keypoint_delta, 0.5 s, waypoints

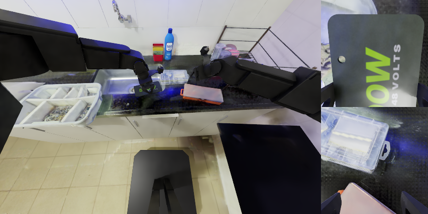R 210 354 420, -25 77 58, 92 1 39, 59. L -66 407 369, 18 98 1, 30 -4 -95, 84. Base. Camera 468, 1 87 50, 100 -1 0

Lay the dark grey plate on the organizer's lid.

R537490478488496494491494509 L539471525509503525487497504 B500500499
